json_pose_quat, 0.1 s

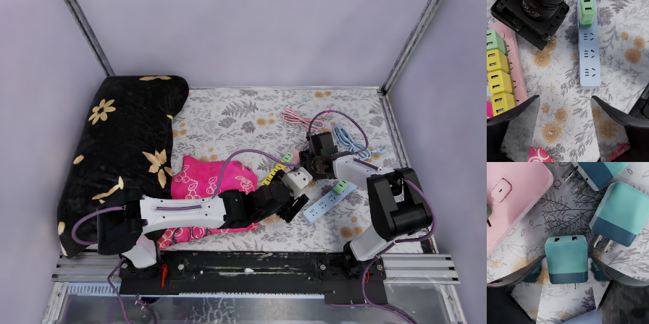R 321 -218 18, 49 8 -87, 14 -99 -1, 52. L 170 -121 158, 54 -69 -48, -79 -61 -1, 61. Camera -181 3 952, 51 2 -86, 1 -100 -2
{"right": {"position": [0.321, -0.218, 0.018], "rotation": [0.025, -0.964, -0.068, -0.258], "gripper": 0.052}, "left": {"position": [0.170, -0.121, 0.158], "rotation": [0.221, 0.771, -0.384, 0.458], "gripper": 0.061}}

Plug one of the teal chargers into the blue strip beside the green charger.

{"right": {"position": [0.314, -0.217, 0.017], "rotation": [0.021, -0.966, -0.071, -0.248]}, "left": {"gripper": 0.062}}
